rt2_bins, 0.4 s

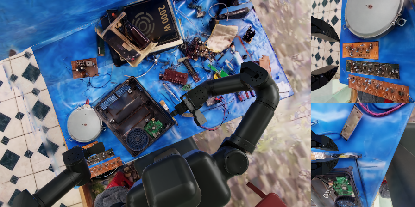R 245 -168 31, -4 45 -89, -8 89 45, 18. L 290 375 111, 3 27 -96, -99 13 1, 58. Camera 245 -57 1401, 7 -4 -100, -49 -87 0

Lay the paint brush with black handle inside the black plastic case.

0 129 132 124 126 128 128 205 128 128 128 128 128 128 99
